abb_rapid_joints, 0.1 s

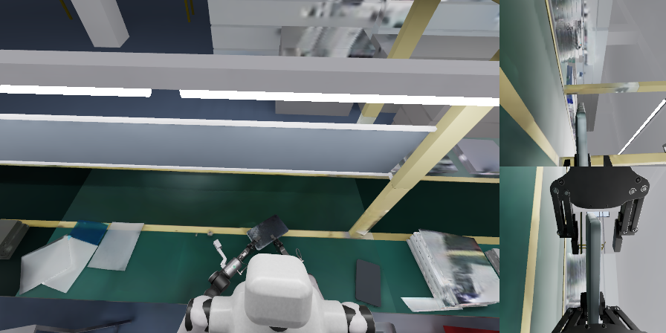R joints -29 10 -14 -108 -93 -18 -13, 376 -26 109, 82 57 -1, 1 1 100, 12. L joints 29 21 13 -110 -96 22 -16, 355 48 114, 73 -68 1, -1 1 100, 43. Camera -80 79 1245, 63 2 -78, 4 -100 0
T_ROB_R: MoveAbsJ [-29.0,10.1,-13.8,-107.8,-93.2,-17.7,-12.9], vmax, fine, tool0;
T_ROB_R: g_MoveTo 12.0;
T_ROB_L: MoveAbsJ [29.5,21.3,13.4,-110.2,-95.7,21.9,-16.3], vmax, fine, tool0;
T_ROB_L: g_MoveTo 42.9;

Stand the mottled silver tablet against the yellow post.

T_ROB_R: g_MoveTo 0.0;
T_ROB_L: MoveAbsJ [29.5,21.3,13.4,-110.2,-95.9,21.9,-15.6], vmax, fine, tool0;
T_ROB_L: g_MoveTo 44.5;
